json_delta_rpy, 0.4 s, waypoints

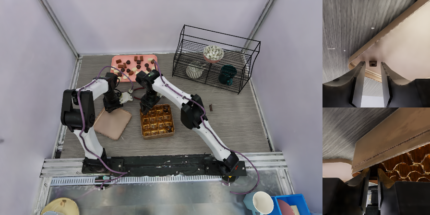R 291 106 53, -15 15 -98, -60 -80 -3, 14. L 321 316 17, -1 1 -100, -95 -31 0, 27. Camera -133 0 939, 45 2 -89, 2 -100 -1

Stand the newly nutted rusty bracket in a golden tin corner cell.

{"right": {"position": {"x": 1.0, "y": 0.2, "z": 0.6}, "grip": 0.28}, "left": {"position": {"x": 0.1, "y": 0.0, "z": 0.1}, "grip": 0.00}}
